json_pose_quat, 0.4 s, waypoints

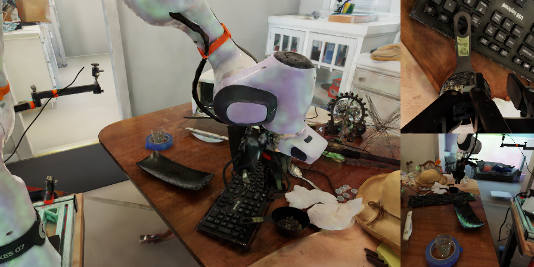R 556 -47 105, 8 17 -98, 33 92 19, 31. Camera 226 -481 542, 30 84 -46, 94 -34 -1
{"arm": {"position": [0.556, -0.047, 0.105], "rotation": [0.024, 0.172, 0.981, 0.091], "gripper": 0.031}}

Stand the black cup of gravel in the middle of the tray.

{"arm": {"position": [0.588, -0.118, 0.085], "rotation": [0.020, 0.171, 0.979, 0.112], "gripper": 0.032}}
